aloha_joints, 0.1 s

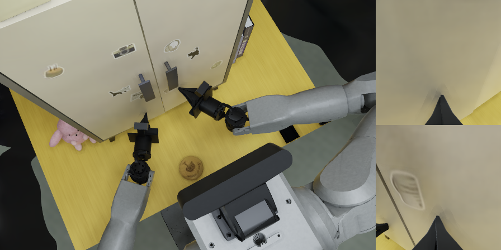R joints -36 -61 81 127 -57 11 -39, 473 -80 333, 87 46 -17, 45 -89 -10, 0. L joints -7 40 -36 -117 29 10 -14, 476 64 244, 83 -50 -26, -52 -86 -2, 0. Camera 159 69 1351, 19 -11 -98, -48 -88 0
[-0.127, 0.706, -0.624, -2.043, 0.507, 0.180, -0.240, 0.00, -0.631, -1.060, 1.422, 2.211, -0.987, 0.186, -0.685, 0.00]

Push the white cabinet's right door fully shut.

[-0.118, 0.695, -0.623, -2.031, 0.513, 0.178, -0.241, 0.00, -0.634, -1.053, 1.417, 2.200, -0.996, 0.193, -0.684, 0.00]
